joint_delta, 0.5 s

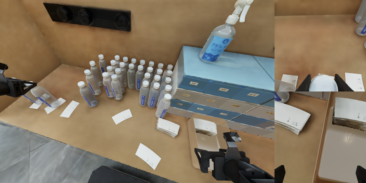R joints -27 61 13 -129 -62 -28 88, 489 -314 146, 56 14 -82, 25 -97 0, 94. L joints 50 -96 -51 99 93 6 -33, 541 544 201, 82 2 -57, 2 -100 -1, 31. Torso joints 120. Base. Camera 363 -51 571, 61 15 -78, 27 -96 3

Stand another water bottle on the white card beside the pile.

R500500500500500500500501 L498499498500503500503480 B500500500
